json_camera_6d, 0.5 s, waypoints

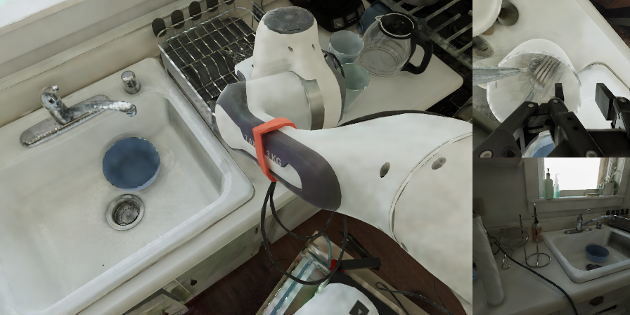R 66 -29 767, -2 46 89, -20 87 -45, 36. Camera 816, 0 -46 -89
{"arm": {"position": [0.066, -0.029, 0.767], "rotation": [0.980, 0.181, -0.076, -0.196, 0.871, -0.451], "gripper": 0.036}}

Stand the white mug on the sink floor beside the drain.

{"arm": {"position": [0.064, -0.022, 0.782], "rotation": [0.982, 0.174, -0.079, -0.191, 0.871, -0.452], "gripper": 0.033}}
